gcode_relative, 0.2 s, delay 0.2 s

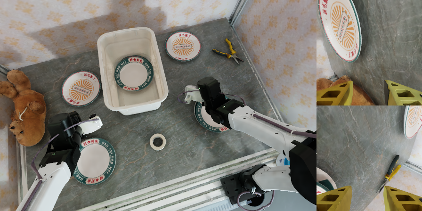R 404 -283 72, 66 -35 -67, 68 -10 72, 35. L 419 283 76, 70 10 -71, -71 -2 -70, 34. Camera 177 13 753, 29 -9 -95, -29 -96 0

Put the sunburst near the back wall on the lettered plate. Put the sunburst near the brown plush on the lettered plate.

T1 G91 G1 X23.1 Y4.4 Z-2.5 A0.9 B0.6 C0.7 S35.4
T2 G91 G1 X-0.7 Y-0.5 Z0.7 A-0.1 B0.1 C-0.3 S34.7
